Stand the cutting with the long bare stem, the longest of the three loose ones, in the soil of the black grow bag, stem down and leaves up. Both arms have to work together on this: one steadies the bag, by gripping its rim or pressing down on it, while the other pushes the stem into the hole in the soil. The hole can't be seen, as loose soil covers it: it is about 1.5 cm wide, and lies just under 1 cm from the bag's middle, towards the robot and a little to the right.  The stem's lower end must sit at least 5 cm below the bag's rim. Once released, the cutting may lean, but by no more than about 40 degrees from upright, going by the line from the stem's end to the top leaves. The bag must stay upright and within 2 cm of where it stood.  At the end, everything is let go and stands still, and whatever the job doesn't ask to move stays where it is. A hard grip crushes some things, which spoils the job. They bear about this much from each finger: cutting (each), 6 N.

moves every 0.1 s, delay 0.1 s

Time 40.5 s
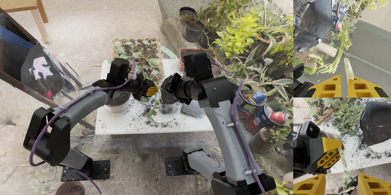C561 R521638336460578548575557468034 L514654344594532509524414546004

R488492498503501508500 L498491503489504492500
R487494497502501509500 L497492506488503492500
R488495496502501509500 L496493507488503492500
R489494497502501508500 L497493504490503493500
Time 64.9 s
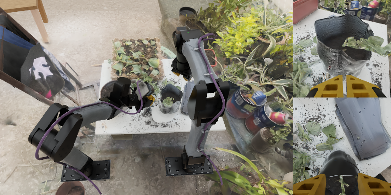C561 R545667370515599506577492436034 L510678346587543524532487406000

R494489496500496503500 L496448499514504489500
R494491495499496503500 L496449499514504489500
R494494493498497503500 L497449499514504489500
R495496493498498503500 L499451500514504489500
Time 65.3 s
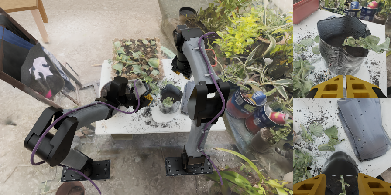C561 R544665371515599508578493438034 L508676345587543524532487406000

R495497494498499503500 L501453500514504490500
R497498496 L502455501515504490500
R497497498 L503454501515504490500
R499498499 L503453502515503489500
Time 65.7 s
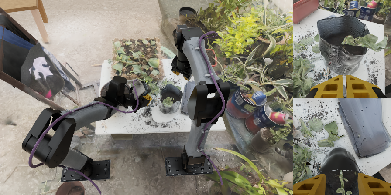C561 R544664369513599506579494439034 L507676344587543523532486406000

L503453502515503489500
L503456503514503490500
L504466504512502492500
L504476505510501494500
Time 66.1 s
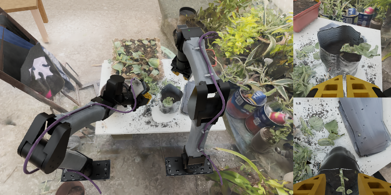C561 R543664369512599506579494439034 L507670344589538524530489405000

L504483506508500495500
L503486506507500496500
L502490504505500497500
L501494503503500499500
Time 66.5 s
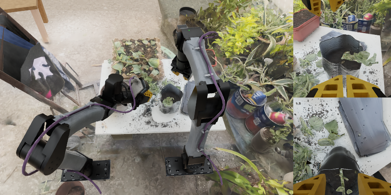C561 R543664369512599506579494439034 L508666345591533525528494404000

L500497502
hold
hold
hold
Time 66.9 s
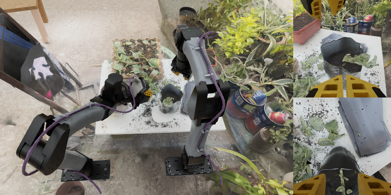C561 R543664369512599506579494439034 L508665345591532525528496404000

hold
hold
hold
hold
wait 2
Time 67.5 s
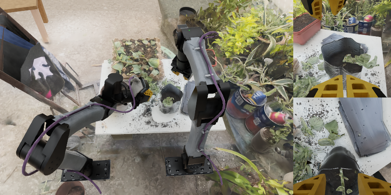C561 R543664369512599506579494439034 L508664345591531525528496404000

hold
L500502499
L500502499
L500502499
L500502499
L500502500
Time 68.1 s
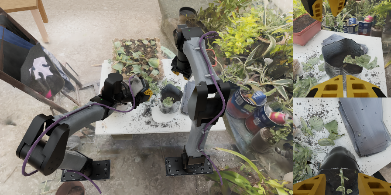C561 R543664369512599506579494439034 L508664345592531525528497404000

hold
hold
hold
hold
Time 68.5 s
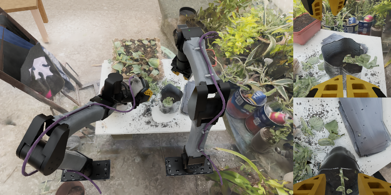C561 R543664369512599506579494439034 L508664345591532525528496404000

done
